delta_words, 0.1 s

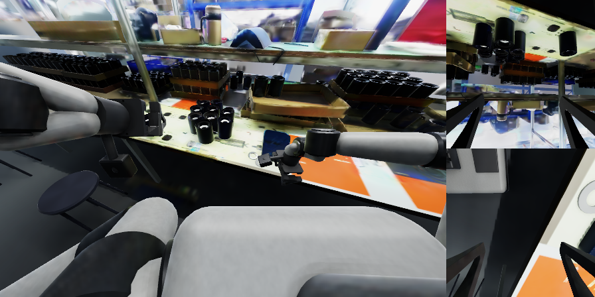R 237 446 283, 0 100 0, 0 0 100, 89. L -194 176 260, -2 63 78, -100 0 -2, 89. Base. Camera 537, 0 72 69, 100 1 0

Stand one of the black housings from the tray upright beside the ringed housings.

R open 1 B508495510
